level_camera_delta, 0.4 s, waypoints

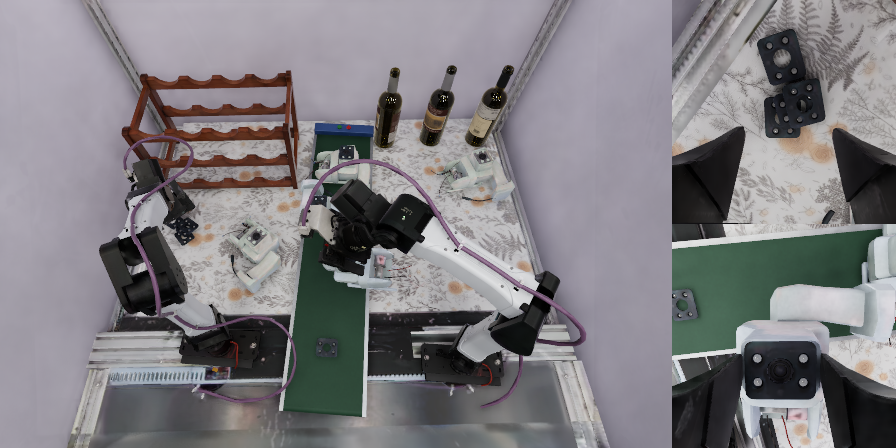R 15 738 330, -52 84 14, 16 -6 99, 63. L -464 895 517, -37 83 41, 75 1 66, 74. Camera 987, 0 88 48, 100 0 0

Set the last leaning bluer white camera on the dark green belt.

R433553512505490507459 L500500500500500500501
